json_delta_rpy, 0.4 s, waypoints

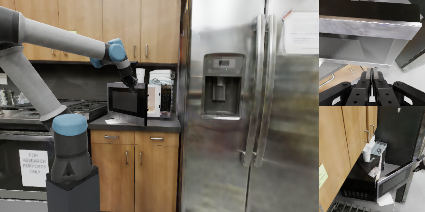R 428 20 270, 50 -3 -86, -11 -99 -3, 2. Camera -367 -577 300, 88 45 -13, 46 -89 3

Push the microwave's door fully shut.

{"arm": {"position": {"x": 64.3, "y": -7.2, "z": -12.4}, "rotation": {"roll": -2.1, "pitch": -8.6, "yaw": 9.2}, "grip": 0.00}}
